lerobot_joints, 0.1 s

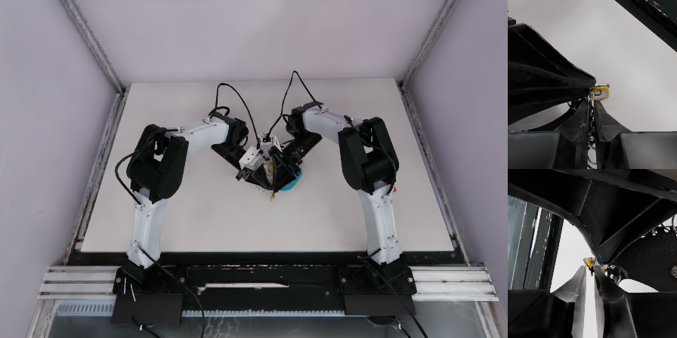R joints 24 131 98 -83 -63 -75, 260 -41 91, -55 73 -40, 75 22 -63, 3. L joints -31 128 91 -69 71 110, 261 -16 91, -54 -78 -31, -80 59 -7, 2. Camera -115 -1 853, 49 3 -87, 0 -100 -3
{"right_j1.pos": 24.3, "right_j2.pos": 131.1, "right_j3.pos": 98.3, "right_j4.pos": -83.4, "right_j5.pos": -63.2, "right_j6.pos": -75.0, "right_grip.pos": 4, "left_j1.pos": -30.5, "left_j2.pos": 127.7, "left_j3.pos": 91.5, "left_j4.pos": -68.9, "left_j5.pos": 71.0, "left_j6.pos": 109.5, "left_grip.pos": 2}

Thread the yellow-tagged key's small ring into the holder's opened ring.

{"right_j1.pos": 24.1, "right_j2.pos": 131.1, "right_j3.pos": 98.3, "right_j4.pos": -83.2, "right_j5.pos": -63.3, "right_j6.pos": -74.9, "right_grip.pos": 0, "left_j1.pos": -30.5, "left_j2.pos": 127.7, "left_j3.pos": 91.5, "left_j4.pos": -69.0, "left_j5.pos": 71.2, "left_j6.pos": 109.5, "left_grip.pos": 0}
